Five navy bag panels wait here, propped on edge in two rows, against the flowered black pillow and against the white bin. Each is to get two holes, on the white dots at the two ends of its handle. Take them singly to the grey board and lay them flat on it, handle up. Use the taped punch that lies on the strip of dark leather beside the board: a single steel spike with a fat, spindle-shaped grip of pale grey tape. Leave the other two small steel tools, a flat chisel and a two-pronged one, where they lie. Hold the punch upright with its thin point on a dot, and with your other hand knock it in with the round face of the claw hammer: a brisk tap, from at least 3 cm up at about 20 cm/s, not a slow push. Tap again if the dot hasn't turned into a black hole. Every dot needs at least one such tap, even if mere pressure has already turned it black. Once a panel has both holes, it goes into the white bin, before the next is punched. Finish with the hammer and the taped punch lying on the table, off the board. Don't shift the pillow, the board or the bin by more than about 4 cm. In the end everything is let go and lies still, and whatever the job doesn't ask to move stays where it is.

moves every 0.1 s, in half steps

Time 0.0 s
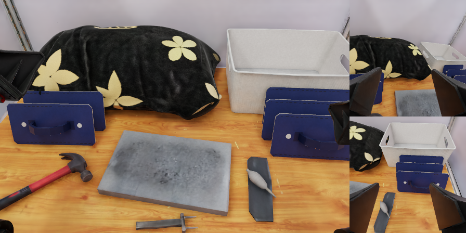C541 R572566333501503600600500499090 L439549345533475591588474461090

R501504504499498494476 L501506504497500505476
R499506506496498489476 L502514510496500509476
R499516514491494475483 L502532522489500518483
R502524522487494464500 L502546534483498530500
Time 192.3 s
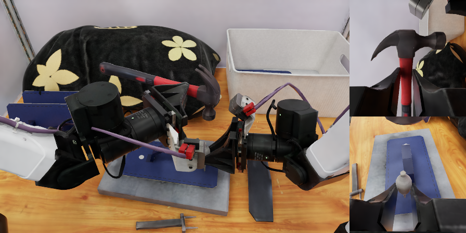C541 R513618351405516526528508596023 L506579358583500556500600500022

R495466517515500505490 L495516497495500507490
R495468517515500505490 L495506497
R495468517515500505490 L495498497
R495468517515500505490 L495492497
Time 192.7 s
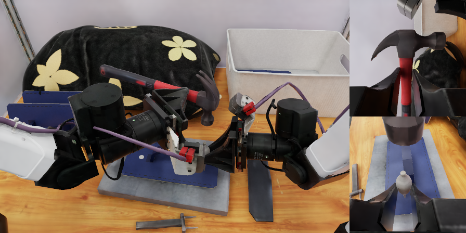C541 R513617351405515526527507596023 L505581358583504556497600498022

R497472515515500503490 L495492497
R498476511513500504490 L498496498
R499486506509502502490
R499494504
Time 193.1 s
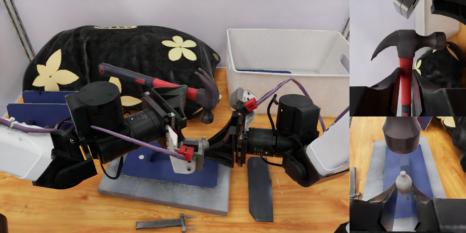C541 R513614353404512527527502596023 L505579358583503556498600498022

hold
hold
R502506502
R502506500
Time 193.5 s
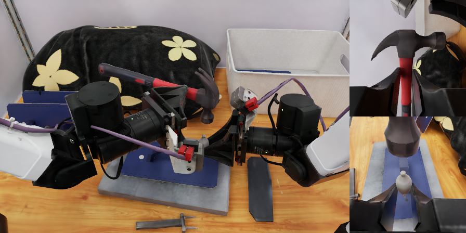C541 R512613353404511527527501596023 L505579358583503556498600498022

R502506500
R502506500
R502506500
R502506500
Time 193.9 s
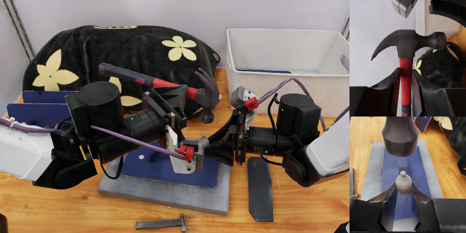C541 R513613354405511528528501596023 L505579358583503556498600498022

R502506498
R502506498 L500504500
R501506496 L500506500
R501506496 L500506500
R496502491498504498490 L496504501
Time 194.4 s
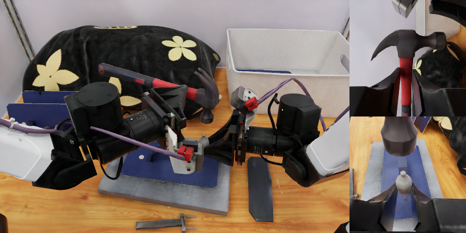C541 R513613354405512528528501596023 L505579358583502556498600499022

R491498485498510498490 L493502503
R481490473498524500490 L481500506500502500490
R471480463500536500490 L469496510500504500490
R458476473500550502490 L449490511500508500490
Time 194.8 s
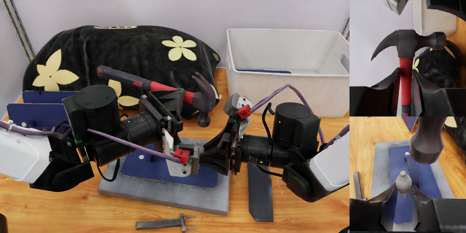C541 R508612347407513534534501594023 L503581358583504556497600498022

R455474496500560502490 L434480516502510498490
R452488525498570500490 L424482516502516498490
R455502545496578499490 L423492512500520500490
R477500553498566500490 L451508501497520505490
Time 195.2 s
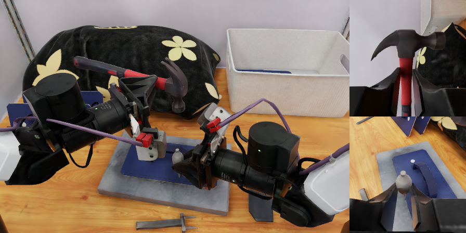C541 R497612342416516552553500585023 L488577364583498556501600501022

R471490562503566504490 L458520496493524507490
R465478562505568507490 L458526494493526507490
R441470556508570509490 L446530496493528507490
R429466544508568511490 L435530502493522505490
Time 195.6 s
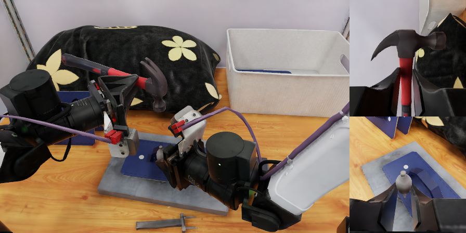C541 R488613347432517572573498569023 L478578367585499552500600500022

R443472555506568509490 L447526498495524505490
R462486558503564507490 L463526489494526503490
R482498548500550502490 L481522483494524503490
R494510542500536500490 L490516481496522503490
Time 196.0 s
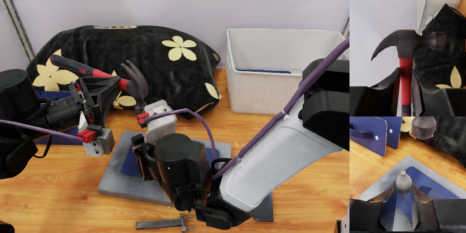C541 R479611353452513587587499549023 L470580368588500548500600500022

R499512539500526500490 L497514484496518501490
R490510534500518500490 L494516489494514501490
R487508531502514500490 L493518493492510501490
R489504528502510502490 L493522497491508504490
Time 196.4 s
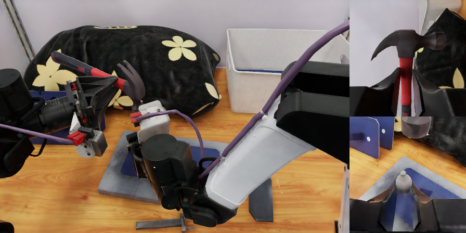C541 R477613356458514590590498543023 L469579367590498543501600502022

R493502526502510502490 L494524499491508504490
R495500525502508502490 L494526499489506504490
R493496528503508504490 L494526501488506502490
R491496528503508504490 L494526501488504502490
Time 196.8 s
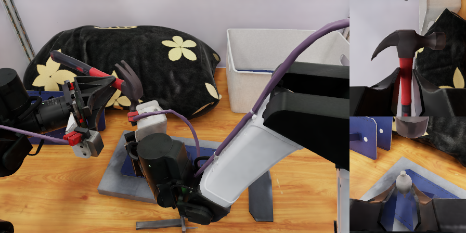C541 R477614358460514590591497541023 L468579367591498542501600502022

R493498526503508504490 L494526501488504502490
R493498520502506502490 L496528501488504502490
R497494515503504504490 L496528501486504503490
R499492514503504504490 L498530500486504503490
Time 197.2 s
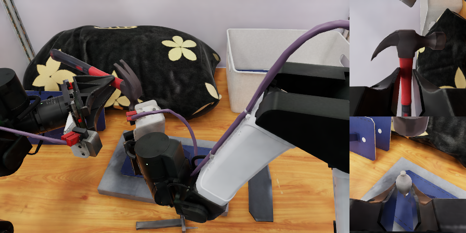C541 R476615359461514591592497540023 L468579367591498541501600504022

R499492514503504504490 L498530500486502503490
R496490513503504504490 L498530502486502503490
R496492511 L498528502486502503490
R497492507 L498522502488500502490
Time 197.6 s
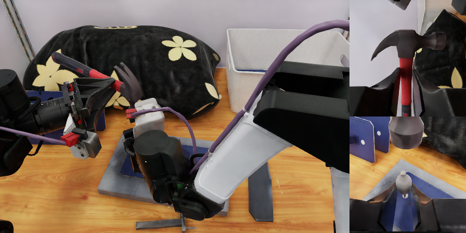C541 R476614361461513591592498539023 L467581367591499541500600501022

R499496504 L500516500490500502490
R500496502 L502510498494500501490
L502506498
hold
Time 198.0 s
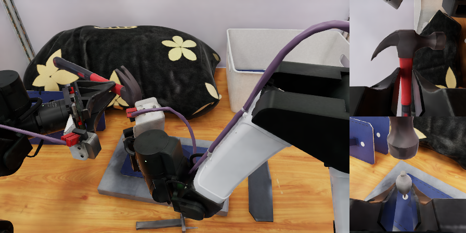C541 R476614361462513592592498538023 L467583367591501541500600497022

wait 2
L500496500
L500496500
R500504500 L498496502
R498506502 L498496502
R499514504 L497496505
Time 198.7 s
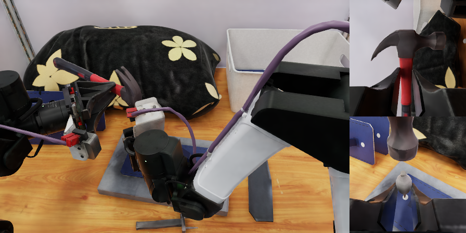C541 R476614361462512592592499538023 L467583367591502541500600497022

R497518505 L499496504
R499518504 L499496504
R499516504 L499496504
R498514502 L499496506
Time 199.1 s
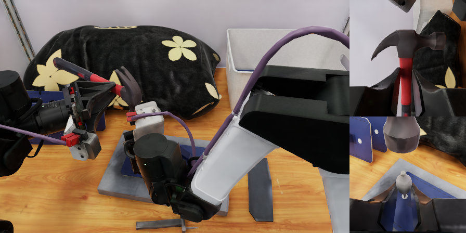C541 R476617362463513592593498538023 L467583367591502541500600497022

R496510503 L499496506
R498510500 L498496509
R498508500 L498496509
R498508500 L497494507
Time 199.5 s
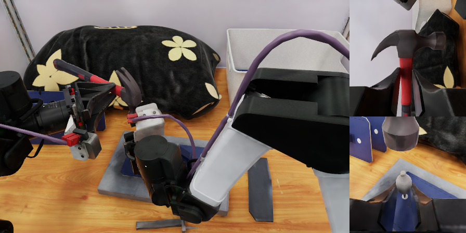C541 R475618362463512592593499538023 L467584368591502541499600496022

R498508500 L499490504
R500508498 L500488502
R500508498 L500488502
R500508498 L502490502
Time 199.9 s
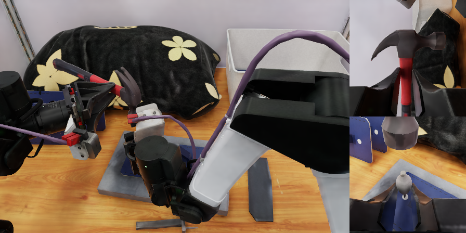C541 R475618362463511592593499538023 L467584368591502541500600496022

R500508498 L502490502
R500508498 L502492502
R500508498 L500492502
R500508498 L500492502
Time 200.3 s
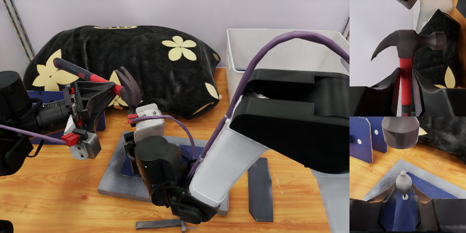C541 R475618362463511592593499538023 L467584368591502541500600497022

R500506498 L500492502
R502506498 L501494504
R502506498 L501494504
R502506500 L501494504
R502506500 L500494502
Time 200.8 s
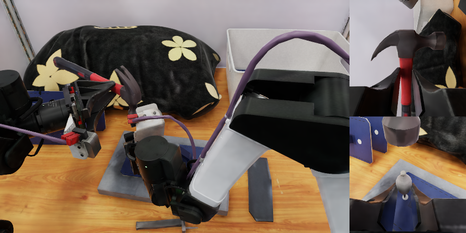C541 R475618362463511592593499538023 L467583368591501541500600497022

R502506498
R502506498
R502506498
R502506498
R502506500
R502506498
R502506500
R502506500
R502506498
R502506498
R502506498
R502506500 L500518498
R502506500 L500536498
R502504500 L500566498
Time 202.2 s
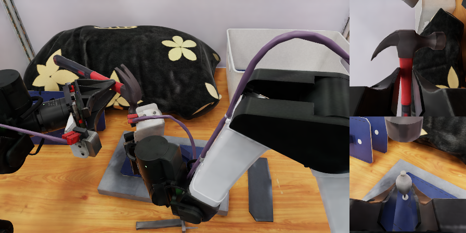C541 R475618363462511592593499538023 L467583369591500541500600499022

R502506498 L499596494
R502504500 L498614488
R502504500 L497546484
R502506498 L497470482510500498490
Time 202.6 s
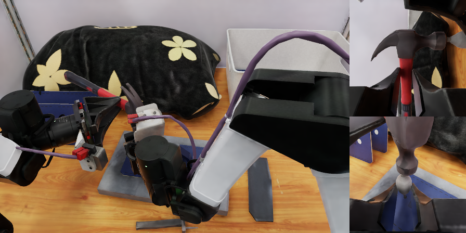C541 R475618363462511592593499538023 L468596370592501540500600497023

R502504498 L496454478
R502504498 L497460482
R502486498 L499462494491500504490
R502466498 L498460502483500505490
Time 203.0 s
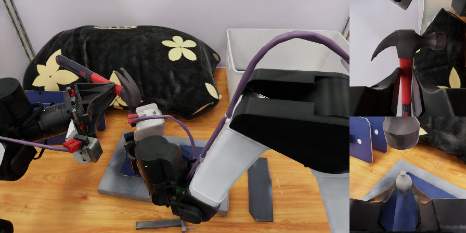C541 R475618362462512592592499538023 L467583368592497540501600503022

R502468498 L500474500483500505490
R502468500 L500490498489500504490
R500468502 L500526500485500505490
R498468502503502506490 L500546502481500506490
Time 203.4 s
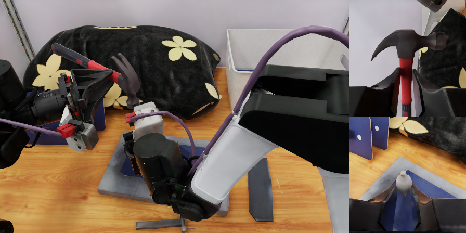C541 R475618362461515591592496539023 L467576368592498540501600502022

R498468502503504507490 L500538500487500505490
R498468502503504507490 L500530500491500504490
R499468504503504507490 L500524500493500503490
R497470505504504509490 L500518498
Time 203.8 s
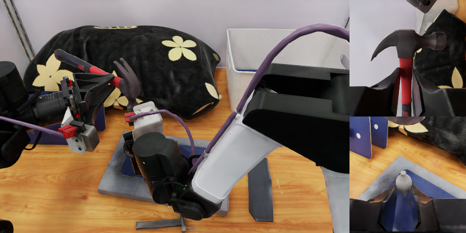C541 R476618362462516591592495540023 L467579368592501540500600498022

R497470505504504509490 L500512498
R495470505504502511490 L498508498
R493470505504502511490 L500504498
R493474503504502511490 L500504498
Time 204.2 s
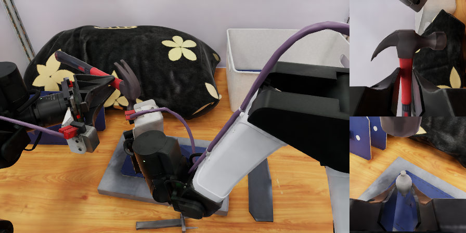C541 R476617362463516591592495539023 L467580368592502540499600497022

R493480503504502509490 L500504498
R493486503503500507490 L500504498
R494490503503500506490 L500504498
R496494501
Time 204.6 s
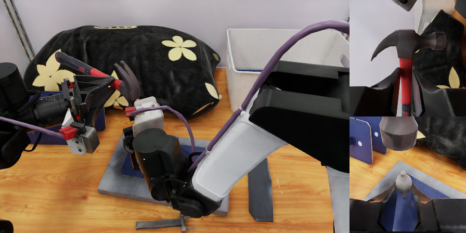C541 R476615362463513592593497538023 L467580368592502540499600497022

hold
hold
R500504500
R500506500
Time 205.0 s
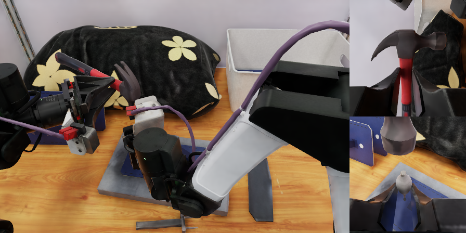C541 R476614363463512592593498538023 L467581368592502540499600497022

R500506500
R500506500
R500506500
R500506500
R500506498
R501502494 L490496502
R502498491498498498490 L480494504
R508486480495500497490 L458492506
R512476467493498495490 L444488506500500498490
R518462452491498494490 L443490500491498498490
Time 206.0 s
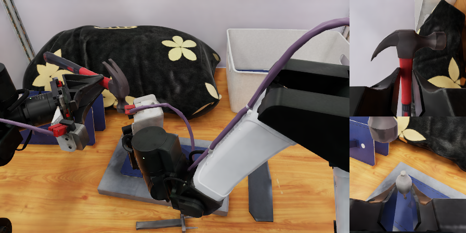C541 R475611361462513592592499538023 L459581370590502544500600497022

R524456445491498494490 L451492491483498497490
R536474444486500488490 L468500480471494497490
R550496450480500481490 L477510476460490495490
R564524460473498473490 L481520477450486495490
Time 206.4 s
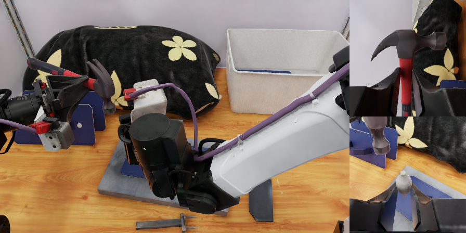C541 R477599354460514591592502540023 L453581368587505548501599489022

R573540468467496467490 L476526482444480494490
R581554475462494462490 L470528489438472495490
R583566478458490459490 L468526490438470495490
R590574483453490458490 L467526488438470495490
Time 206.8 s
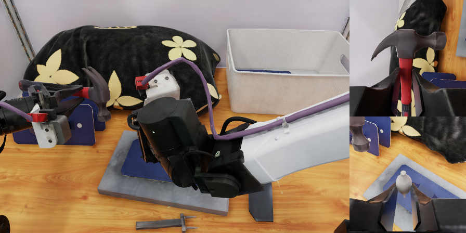C541 R485599352461530587591498542023 L450584365582516556505594466022

R588570482452488458490 L466526484440470493490
R583562476450486462490 L466528480440470493490
R579552475451486464490 L467524478442470493490
R576544474451486468490 L469518475444470494490
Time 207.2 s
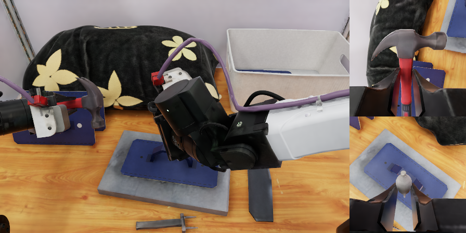C541 R497605352464552578589493546023 L445590363573531561513582444022

R578542471451486468490 L471514475444470494490
R578540469451486468490 L471512473446470494490
R580538469451484468490 L473514473446472492490
R580536469451484468490 L472516471444472492490
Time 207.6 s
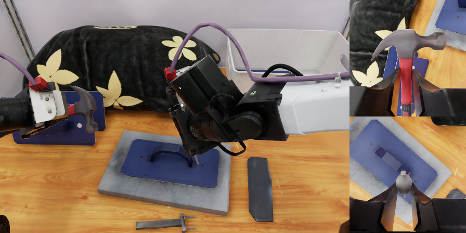C541 R507608352469570565587493549023 L440593361565544562523566429022

R581536467451482468490 L472520471442472493490
R581534465451482468490 L474518468444470492490
R581534463451480466490 L475516466446470492490
R580538461449480467490 L475516466445470490490
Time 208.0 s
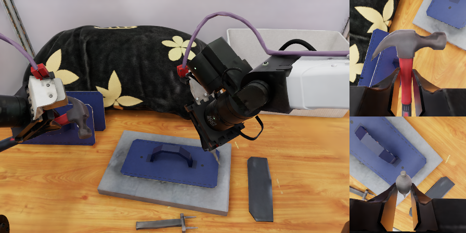C541 R517609352475583550584493554023 L436597358556559558534547419022

R580542459447482465490 L475516466443470490490
R583544456447482465490 L478520468445472490490
R583542456447482467490 L482524467448474491490
R581542454447482469490 L486538468453478490490
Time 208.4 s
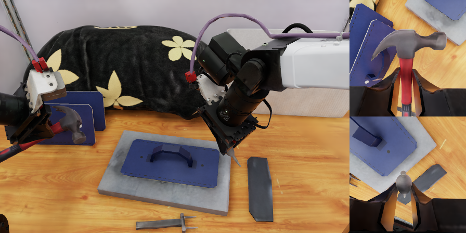C541 R526612351483592535581493559023 L432601356550569552545530416022

R579544455448484471490 L489548472460480491490
R572552452450484473490 L492558477464482490490
R568558449452486474490 L496568478466484490490
R564562449455486478490 L498582476466484490490
